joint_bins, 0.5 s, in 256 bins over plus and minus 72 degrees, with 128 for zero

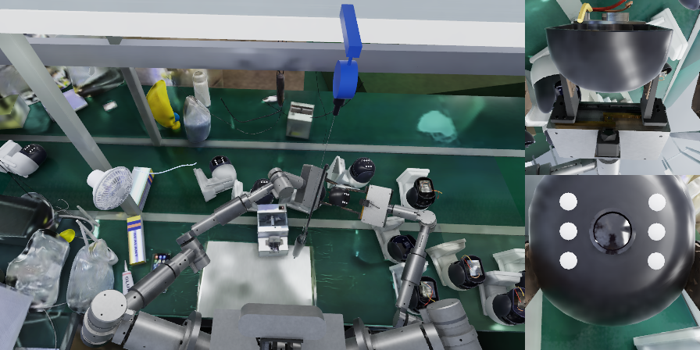R joints 113 -101 -48 -82 68 91 -109, 547 -288 236, 41 84 -34, 84 -21 50, 73. L joints 18 115 -67 -56 -47 59 -125, 540 -211 286, 17 -75 -65, 85 -22 47, 78. Camera -103 36 1376, 55 2 -83, 4 -100 1

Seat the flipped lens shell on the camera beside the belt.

114 126 128 97 111 128 162 214 133 116 130 106 123 139 152 255
